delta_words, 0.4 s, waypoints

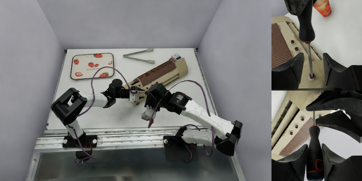R 102 746 411, -38 80 46, -86 -49 15, 26. L 68 818 450, 98 16 7, -2 50 -86, 33. Camera 958, 2 86 50, 100 -3 0

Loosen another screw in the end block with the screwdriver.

R right 10 up 10 near 5 tipnear 2 cw 7 tipleft 4 close 26 L up 4 away 5 tipaway 1 ccw 1 open 1
